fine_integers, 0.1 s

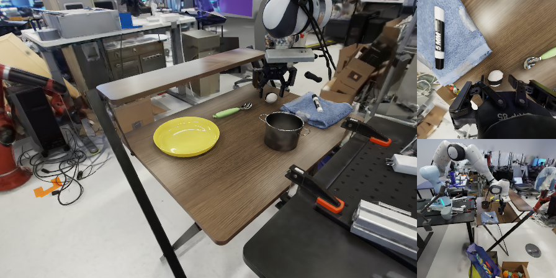R 634 -179 27, 0 1 -100, 60 80 0, 70. Camera 211 464 376, 63 -51 -58, -65 -76 -3
63387,-17924,2719,-9940,-29731,-108,6983

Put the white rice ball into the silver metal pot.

63491,-18160,2581,-9908,-29811,3,6988
